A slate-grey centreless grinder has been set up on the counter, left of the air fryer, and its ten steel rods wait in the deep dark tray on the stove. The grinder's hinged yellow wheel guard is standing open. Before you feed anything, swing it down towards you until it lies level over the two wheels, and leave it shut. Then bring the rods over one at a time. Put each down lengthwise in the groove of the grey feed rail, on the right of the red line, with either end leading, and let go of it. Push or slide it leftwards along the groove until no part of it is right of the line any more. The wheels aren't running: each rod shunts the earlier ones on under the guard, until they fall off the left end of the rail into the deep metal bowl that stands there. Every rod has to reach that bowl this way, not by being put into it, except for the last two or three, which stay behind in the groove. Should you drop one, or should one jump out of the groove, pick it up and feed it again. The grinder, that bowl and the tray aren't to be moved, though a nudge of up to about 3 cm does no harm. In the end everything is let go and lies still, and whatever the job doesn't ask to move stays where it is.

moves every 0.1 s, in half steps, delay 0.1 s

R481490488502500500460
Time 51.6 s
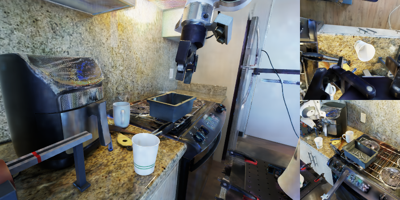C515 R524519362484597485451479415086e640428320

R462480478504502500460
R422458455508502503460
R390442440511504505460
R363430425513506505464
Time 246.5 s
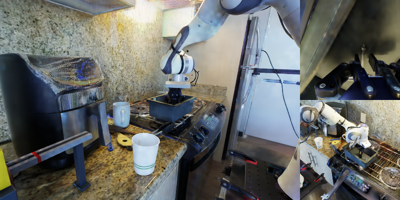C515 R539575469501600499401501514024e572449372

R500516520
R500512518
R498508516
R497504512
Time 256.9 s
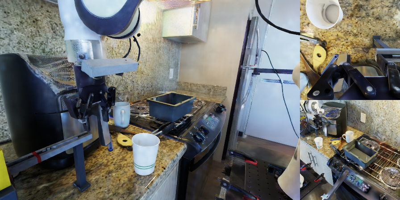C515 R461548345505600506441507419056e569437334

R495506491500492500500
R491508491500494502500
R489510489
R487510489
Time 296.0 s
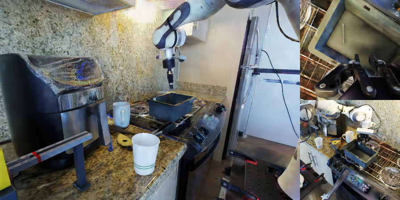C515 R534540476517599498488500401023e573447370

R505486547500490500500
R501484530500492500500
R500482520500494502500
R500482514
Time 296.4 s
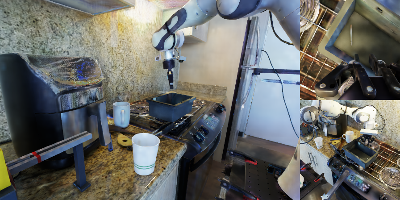C515 R535541480518598498490500401023e572451374

R501482510
R503482508
R503484508
R503486506
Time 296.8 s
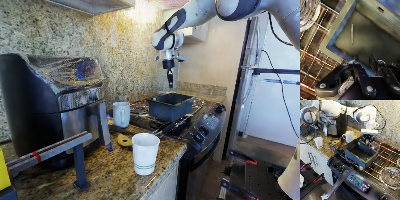C515 R535540481518598499491500400023e572451375

R504490502
R502492500
R500496496
R500496496
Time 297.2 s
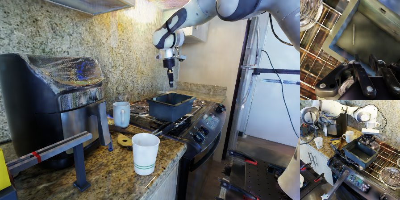C515 R535539482517599499492500400023e572451376

R501498494
R502498496
R502496496
R502496496
R502498496
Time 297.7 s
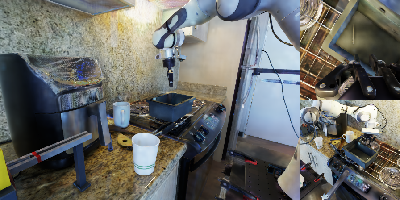C515 R535539482517599499492500400023e572451376

R502500496
R504502496
R504502496
R504502496
hold
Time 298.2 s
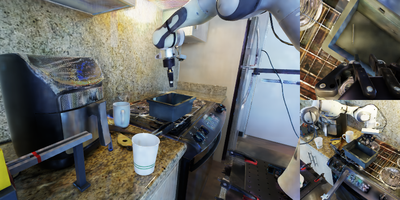C515 R535539482517599498492500400023e572451376

hold
hold
hold
hold
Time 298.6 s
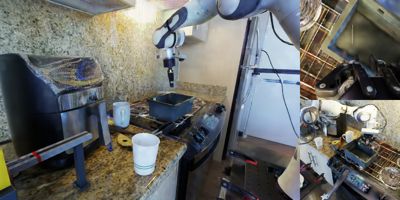C515 R535539481517598498492499400023e573451375

hold
R498500504
R498500504
R500500504
R500500504
R510528503502500500527
R522554502502500500527
R534594498500498500525
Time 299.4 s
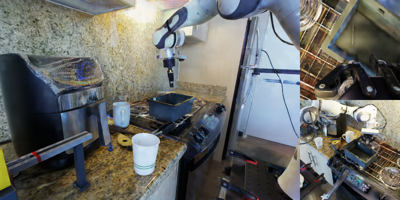C515 R536541482517599499492500400034e572451375

R543624495500498498516
R537634494498496500508
R530636497
R520620500
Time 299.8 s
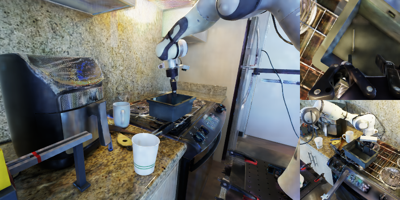C515 R542558480518598499492501400051e572452376

R513604505
R507576509
R503554512
R501538512
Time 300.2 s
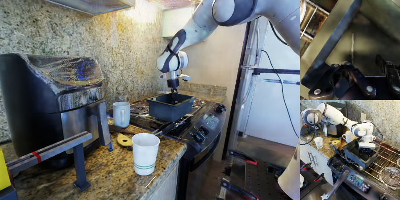C515 R544571479520598500493501400051e570455377

R499532512
R499532512
R499536512
R499532512
